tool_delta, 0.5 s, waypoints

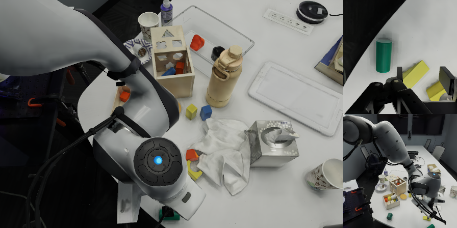R -12 648 90, 2 100 2, -9 -2 100, 55. Camera 745, 0 89 45, 100 0 0

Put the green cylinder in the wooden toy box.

R499438549501502511499
